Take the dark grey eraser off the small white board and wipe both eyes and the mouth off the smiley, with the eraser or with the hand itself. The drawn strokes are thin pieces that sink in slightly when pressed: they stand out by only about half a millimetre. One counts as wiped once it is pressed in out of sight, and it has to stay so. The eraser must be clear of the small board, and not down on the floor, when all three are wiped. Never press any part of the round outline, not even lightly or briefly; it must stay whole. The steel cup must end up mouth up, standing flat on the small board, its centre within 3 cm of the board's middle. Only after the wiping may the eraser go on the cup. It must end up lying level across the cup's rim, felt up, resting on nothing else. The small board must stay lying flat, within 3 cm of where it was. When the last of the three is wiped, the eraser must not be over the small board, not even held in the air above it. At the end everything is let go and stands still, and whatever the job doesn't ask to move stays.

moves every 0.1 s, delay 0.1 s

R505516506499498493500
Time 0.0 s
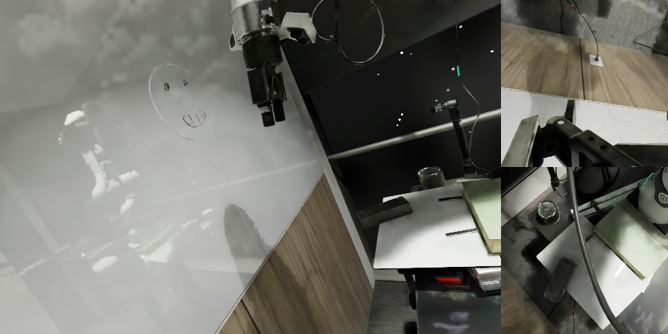C510 R513514383477597502465493407088e639433341

R511531512497497486500
R517552520496495476500
R519564529494493469500
R518569534493492464500
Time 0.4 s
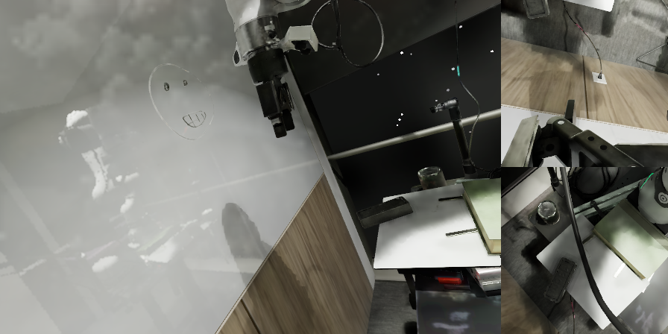C510 R518524385490599499466496406088e633433344

R515572536493492462500
R515572537493493461500
R515572536493493462500
R519571537492494463500
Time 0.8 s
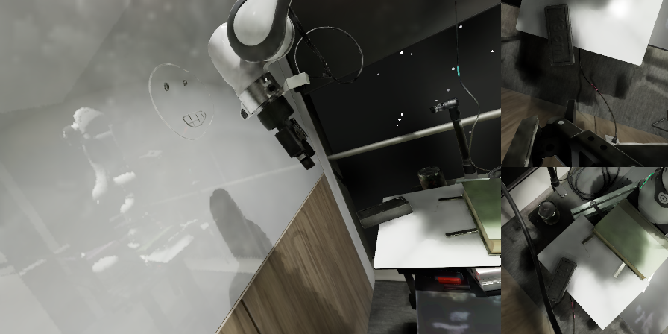C510 R526546393527596493472501404088e612436355

R522570538492494465500
R525564538492496470500
R526559536493497474500
R525548533493498480500
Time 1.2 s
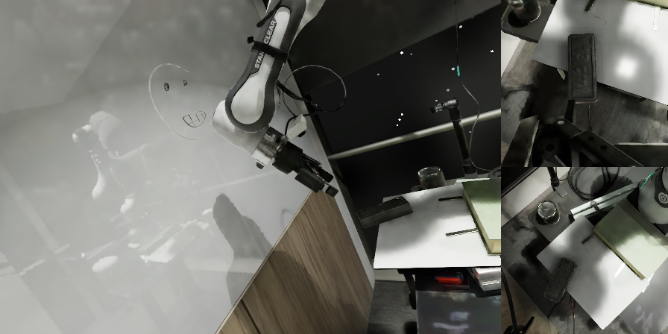C510 R535569402557581489477503403088e590449368

R524538529493498484500
R520526524494499489500
R517518520495499493500
R510507514497499496500
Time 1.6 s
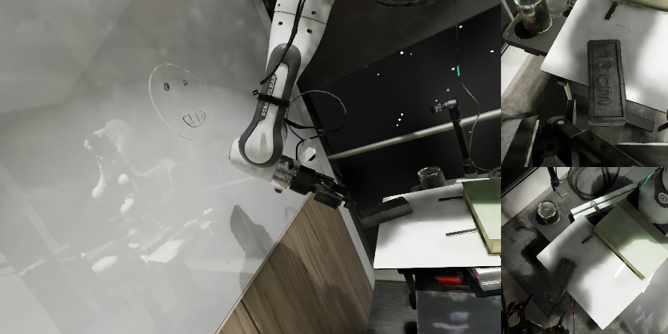C510 R544583409569571485478500402088e580460376

R505499510498499497500
R501494507
R499493505
R500493505
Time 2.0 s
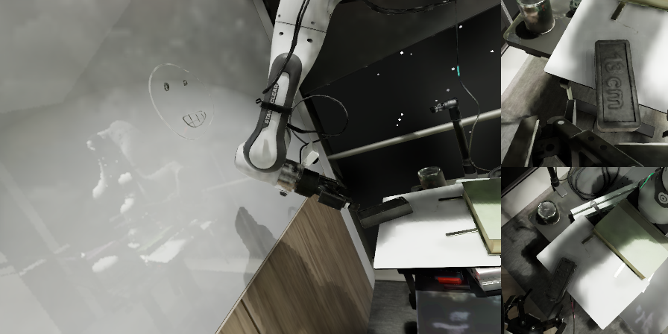C510 R546586411570570483478498402088e579462377

R500493504
R500495504
R500498503
hold
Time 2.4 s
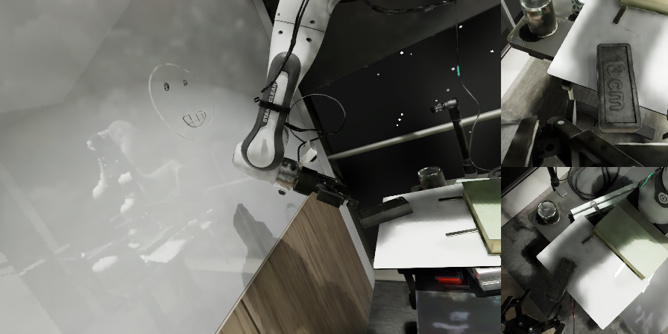C510 R546584412571569484479498402088e579462378

hold
hold
hold
hold
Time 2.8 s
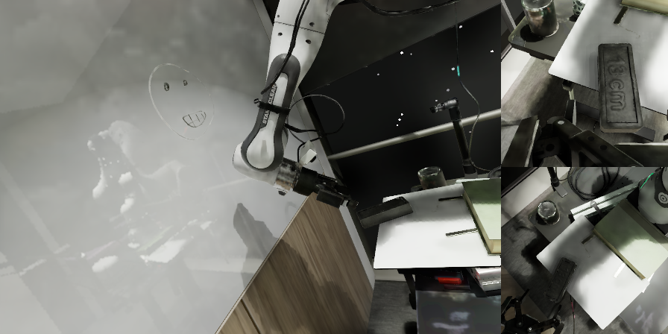C510 R546584412571568484479498402088e578463378

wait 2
R507507495
R514515491
R522525488
R528533486
R529534487
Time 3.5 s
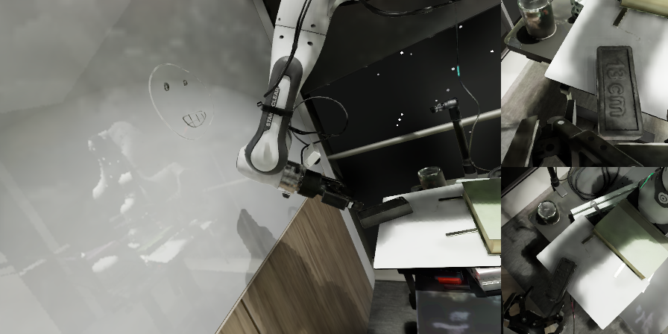C510 R549587410572567483479497402088e578463378

R529531489
R524524491502501502500
R519519493503501503500
R512512495503501503500
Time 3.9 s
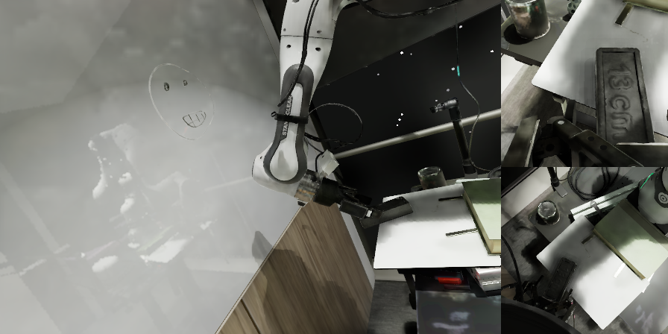C510 R556596408573566482480496402088e578463379

R507507496503501503500
R504503497503501503500
R503502497503501503500
R503502497503501502500
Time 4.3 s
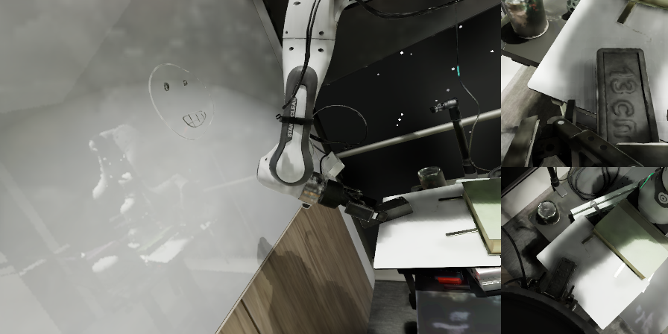C510 R558598407573567483480496402088e578463379

R503500497503501502500
R502498498
R501497498
R501497499
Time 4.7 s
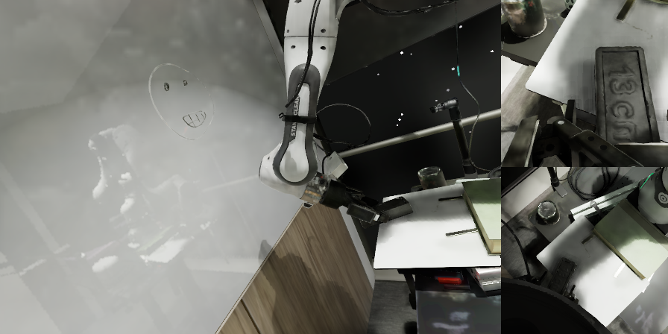C510 R559599407571568484479498402088e579462378

hold
hold
R499502500
R499502500
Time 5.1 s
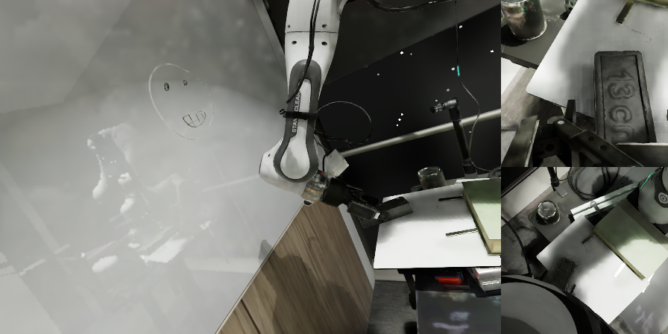C510 R559598407571569484479499402088e580461378

R499502500
R499502500
R499502500
R499502500
R499502500
R499502500
R499502500
R498502500
R498501501
R498501501
R498500501
R498500501
R498500501
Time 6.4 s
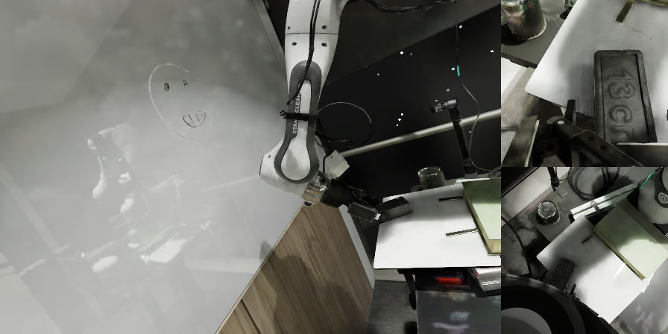C510 R559598407571569484479499402088e580461378

hold
hold
hold
hold
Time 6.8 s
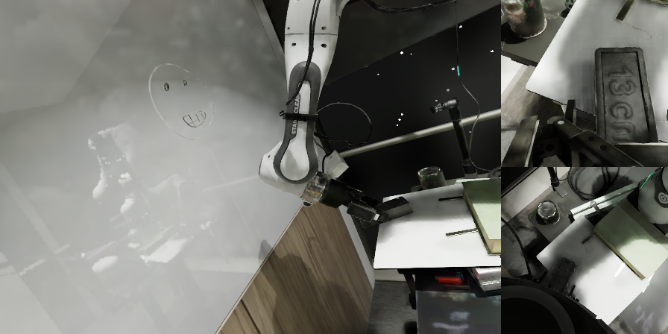C510 R559598407571569484479499402088e580461378

hold
R501499499499500499460
R501499499499500499460
R501499499499500499460
R501499499500500499460
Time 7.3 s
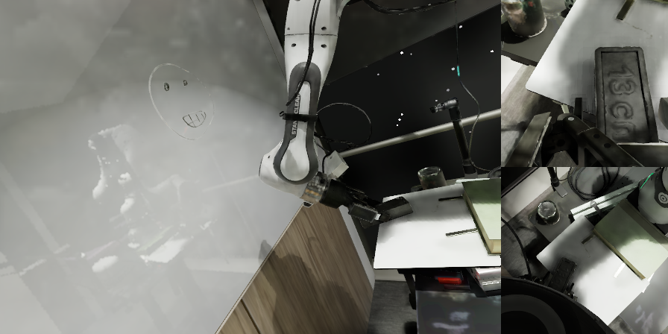C510 R559599407571569484479499402070e580462378

R501498499500500500460
R501498499500500500460
R496480499500500499460
R490462499500501498460
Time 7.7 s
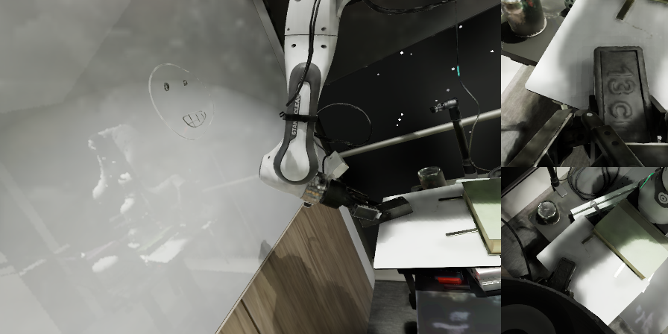C510 R559599407571568484479499402049e580461378

R471444498501502498460
R454432497503503498490
R439429493505505502490
R431432490506507505490
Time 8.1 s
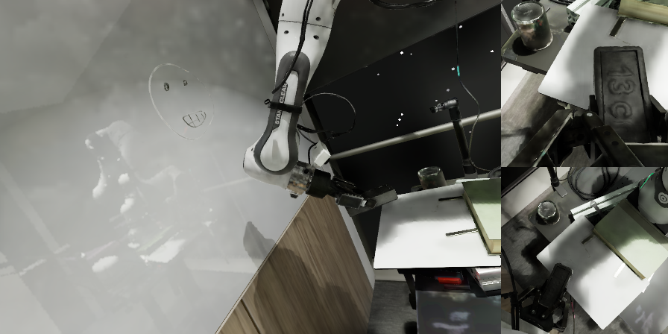C510 R551584407573566485479501402049e580460376

R430435488507508511490
R432436488508509515490
R438434488509509520490
R442430488510509524490
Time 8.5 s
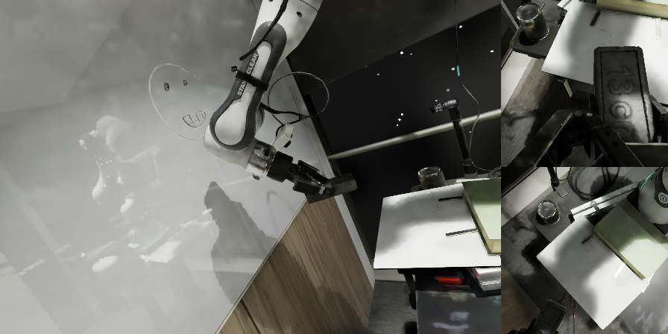C510 R530565405565575487473507404049e581457371

R448426487511508528490
R450425486512508532490
R455425486513507534490
R461426485514507536490
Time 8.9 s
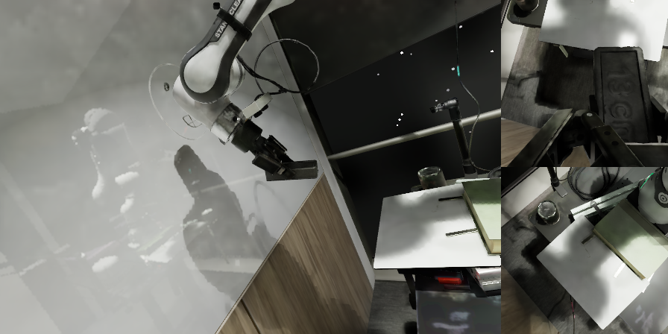C510 R512542403543590493464510407049e590448365

R467428484514506536490
R471429484514506537490
R474429484515505537490
R476429485516505537490
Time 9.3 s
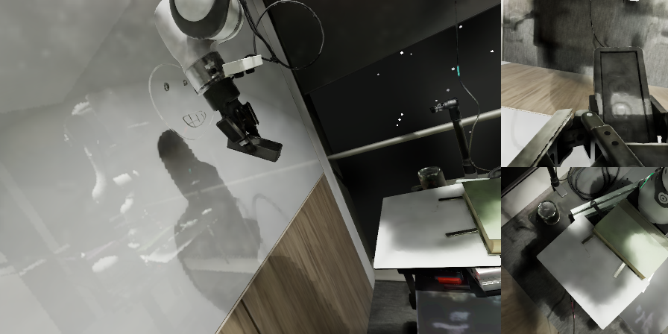C510 R498518400509599507456510411049e605438357

R478429486517504536490
R478429488517504536490
R477430488517504536490
R476430489517503535490
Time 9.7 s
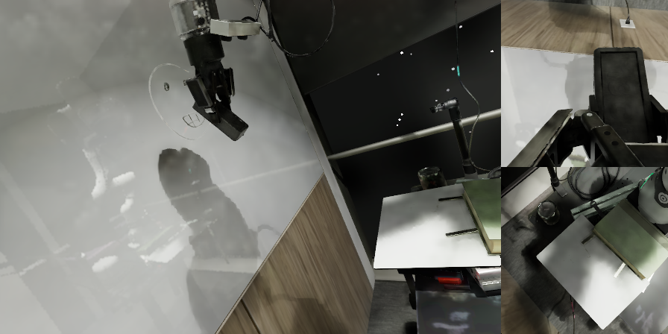C510 R487494396473593524448508415049e620433349

R477434490516503533490
R477438490515502530490
R478447493512502526490
R479454495510502522490
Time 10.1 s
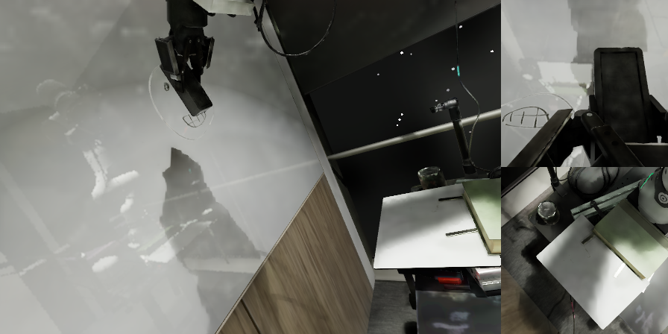C510 R478473393447574540443504418049e629432344

R482465498508501518490
R484471499506500515490
R490481501504500510490
R494489501502499506490
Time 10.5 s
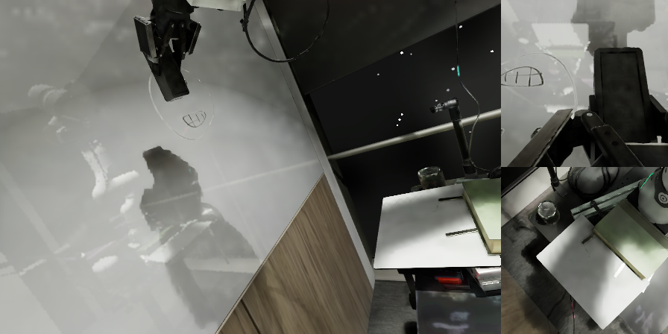C510 R472462392436561547441501419049e630432343

R497494501501499504490
R497496501501499503490
R498496502501499503490
R498496502
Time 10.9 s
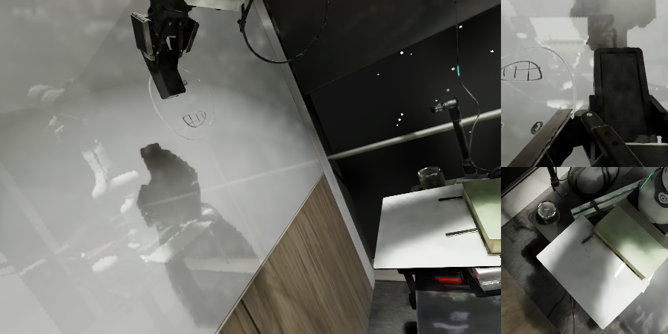C510 R471460392435559548441500419049e630432343

R499498501
hold
R500502499
R501503499
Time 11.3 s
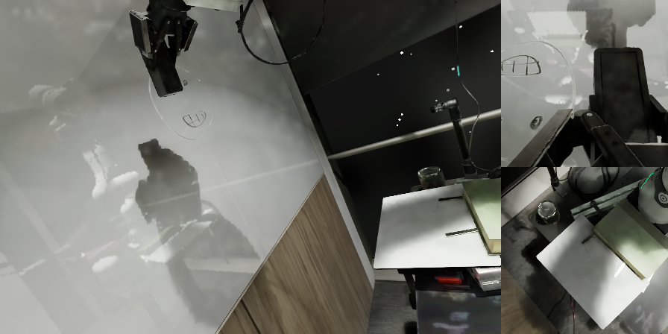C510 R471459392433557548442500419049e629432343

R501503500
R501502500
hold
hold
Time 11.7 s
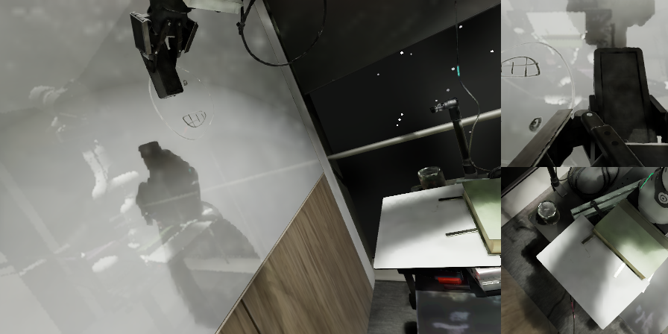C510 R471460392433557547442500419049e629432343

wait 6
R505505518499500497490
R508511537497499495490
R509519562495499493490
R508525578494498491490
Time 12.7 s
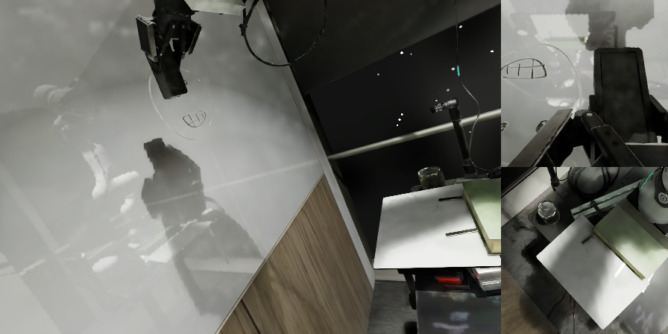C510 R473461398435559547441500419049e629432344

R498527583494497491490
R488526582495496492490
R472519570496496494490
R460513560497496496490
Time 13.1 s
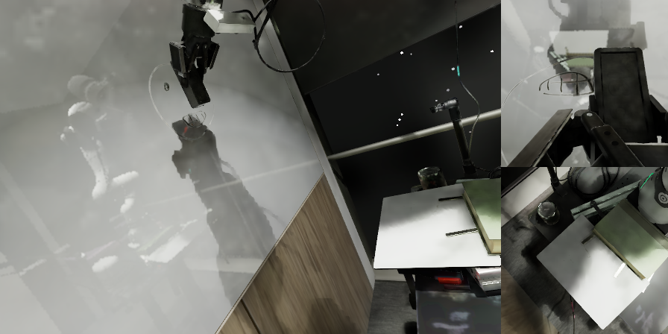C510 R477469422440567544441500420049e624433349

R454508544498496497490
R452504533499497498490
R457502523499497498490
R463501517499497498490
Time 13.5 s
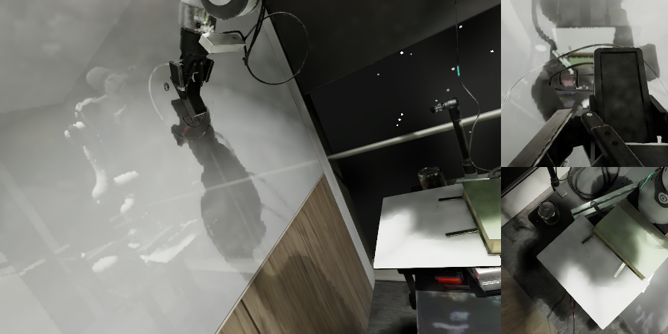C510 R469471436440568543442500419049e613436357

R470501514499498497490
R475500512499498497490
R479501509498498497490
R481502508498498497490
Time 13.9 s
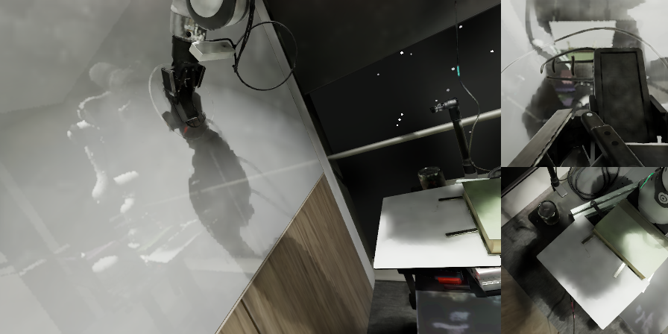C510 R462471440440568543442500419049e606438361

R486503506498498497490
R489503504499498497490
R493503506499498497490
R495503508499498498490
